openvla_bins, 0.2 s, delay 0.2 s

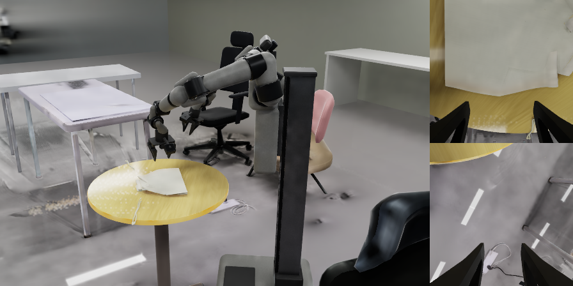R -142 -60 2189, -35 87 35, -84 -46 29, 36. L -237 64 1889, -7 87 48, -87 18 -45, 62. Base. Camera 815, 0 -94 -34

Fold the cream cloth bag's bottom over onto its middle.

128 128 128 128 128 128 103 134 133 106 128 117 124 180 128 128 128
